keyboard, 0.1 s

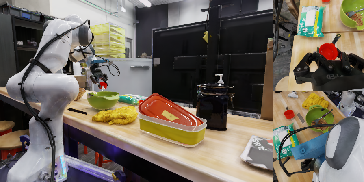R -245 129 1228, 46 84 -27, -65 11 -76, 61. Camera 235, 0 13 99, 100 0 0

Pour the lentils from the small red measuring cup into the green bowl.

> f14 w5 l1 x39
